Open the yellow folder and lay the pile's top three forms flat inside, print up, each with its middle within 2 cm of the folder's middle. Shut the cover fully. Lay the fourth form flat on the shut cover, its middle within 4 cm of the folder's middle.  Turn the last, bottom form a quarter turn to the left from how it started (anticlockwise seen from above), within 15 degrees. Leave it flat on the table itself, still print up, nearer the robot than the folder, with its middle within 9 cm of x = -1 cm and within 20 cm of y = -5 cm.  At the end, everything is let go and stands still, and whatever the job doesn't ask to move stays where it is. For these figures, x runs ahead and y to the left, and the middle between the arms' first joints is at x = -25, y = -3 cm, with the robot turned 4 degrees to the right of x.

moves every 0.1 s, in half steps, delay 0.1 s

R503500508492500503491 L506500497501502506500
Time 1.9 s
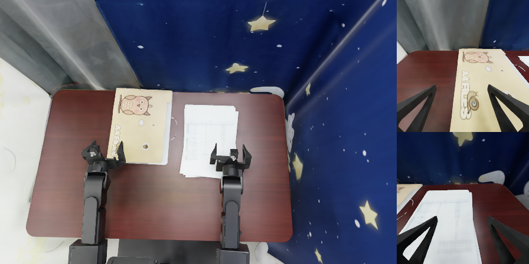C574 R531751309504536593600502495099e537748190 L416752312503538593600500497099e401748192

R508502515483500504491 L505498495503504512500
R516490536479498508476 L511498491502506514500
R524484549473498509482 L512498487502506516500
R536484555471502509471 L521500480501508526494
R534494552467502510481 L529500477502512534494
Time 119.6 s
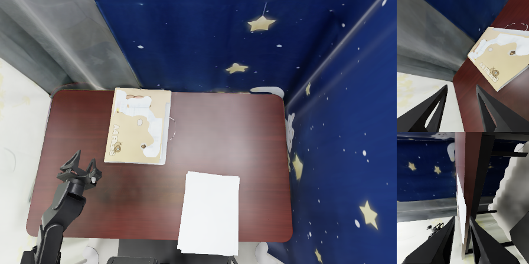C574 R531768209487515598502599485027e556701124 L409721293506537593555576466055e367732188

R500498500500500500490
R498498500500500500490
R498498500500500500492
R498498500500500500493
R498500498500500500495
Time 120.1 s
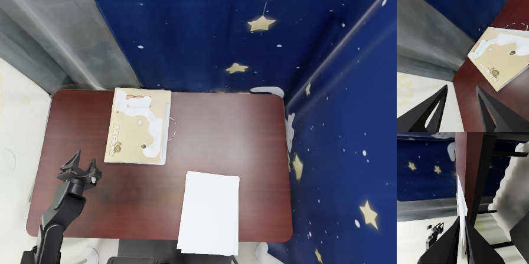C574 R531767209486514598502599486007e557701125 L409721293506537593555576466055e367732188

hold
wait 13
R500490500502500500500
R500482500504500500500
R500472500506500501500
R500464498508500501500
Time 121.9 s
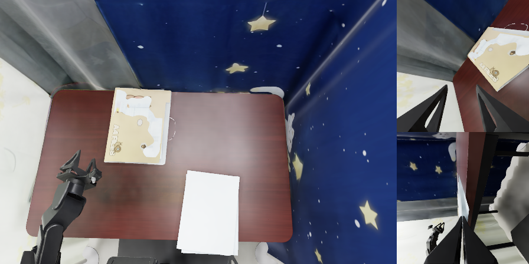C574 R531766209486513598501599487001e557700124 L409721293506537593555576466055e367732188

R502454498508500501500
R502450498506500501500
R502444498506500501500
R502444500506500501500
R502462502
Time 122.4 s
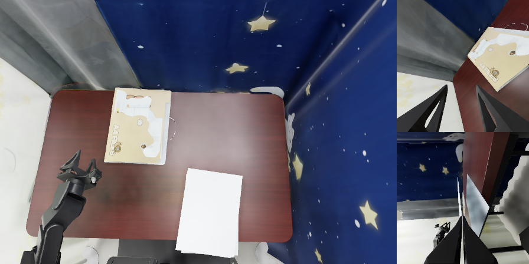C574 R531756209488507599499600492001e557696122 L409721293506537593555576466055e367732188

R502480502
R502492500
R504494500
R502496498
hold
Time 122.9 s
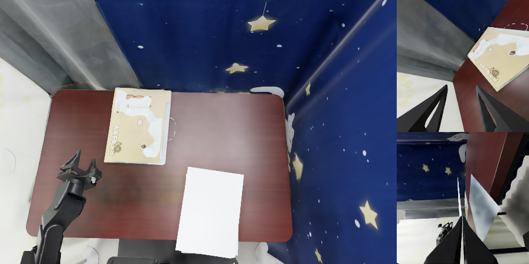C574 R531753209487506599499600494001e557693121 L409721293506537593555576466055e367732188

hold
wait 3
R498498518
R495496538500498498500
R492488564504496498500
R494484584506494499500
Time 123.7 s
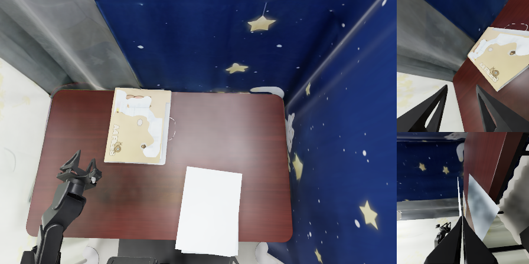C574 R531754212486510599501600490001e558694122 L409721293506537593555576466055e367732188

R494482584508496501500
R492480582508496501500
R492486582
R492482586506498503500
R489478587508496503500
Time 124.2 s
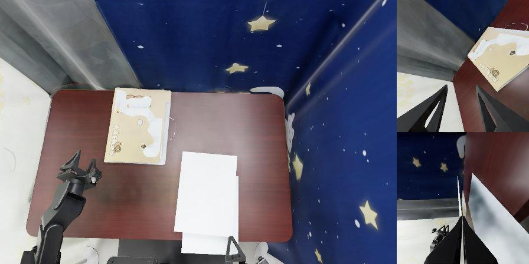C574 R530753229483510598504599490001e562701128 L409721293506537593555576466055e367732188

R488482585506496503500
R486484583506496503500e501552542
R484480585506496503500e499554544
R488482585504496502500
R488478585505496505500
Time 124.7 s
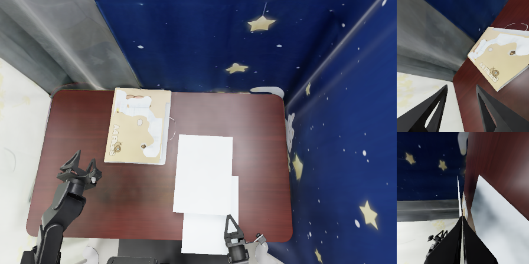C574 R528752247480511597506599490001e564711137 L409721293506537593555576466055e367732188

R482480582506496503500
R474486581504496502500
R472486579503494504500
R466484578503496504500
R459488576502496502500e473558559
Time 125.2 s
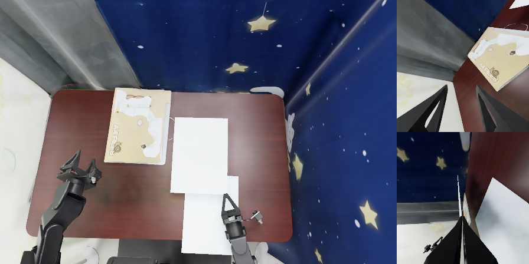C574 R525750264478512597507599490001e565722150 L409721293506537593555576466055e367732188

R453486571503496504500e465556556
R446486566503498506500
R438494561
R437494557502496504500
R431500552
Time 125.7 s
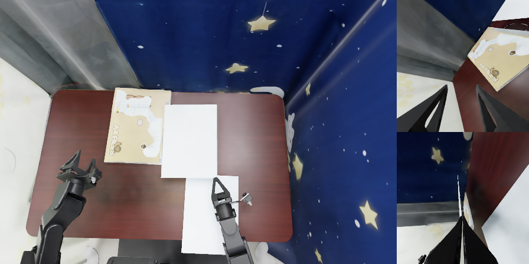C574 R515749278476512596507599489001e559733162 L409721293506537593555576466055e367732188

R428506548500498502500
R426512543496498503500
R425514539496498503500
R423512535
R421516533496496503500e435530538
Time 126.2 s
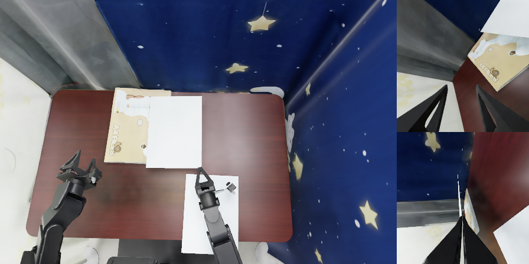C574 R501749287475513596507599488001e549741172 L409721293506537593555576466055e367732188

R420518530494496503500e433528538
R419512532
R419510532
R417514532496498502500
R415516532494498501500
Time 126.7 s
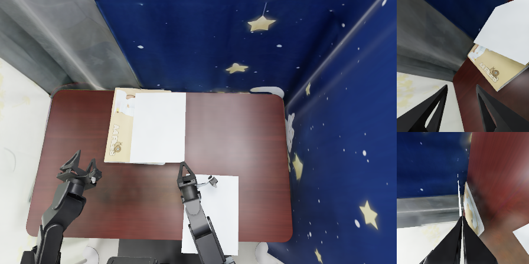C574 R485752293475516596506599485001e536747180 L409721293506537593555576466055e367732188

R416512530496496503500
R416512530496496502500
R416520530494496501500
R433514524496496502500
R460518515496496502500
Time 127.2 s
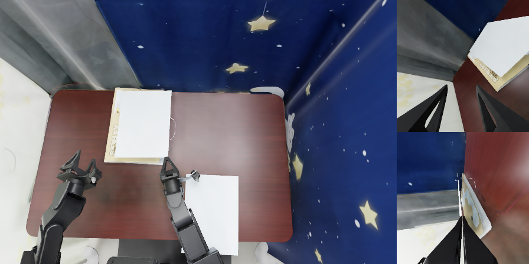C574 R469755298475519595505598481001e525749187 L409721293506537593555576466055e367732188

R481528510492498499500e510502531
R485524508494498499515e512502530
R483508510500494498515
R487502508500496500510
R485502508
